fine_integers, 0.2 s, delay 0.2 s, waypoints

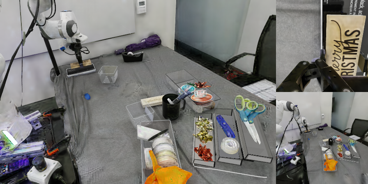R 388 507 62, 1 2 -100, 10 100 2, 52. Camera 251 -734 618, 33 75 -57, 90 -44 -7
38770,50694,6198,1518,31306,292,5193

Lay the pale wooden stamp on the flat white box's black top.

39200,51683,6447,1499,31406,64,1238
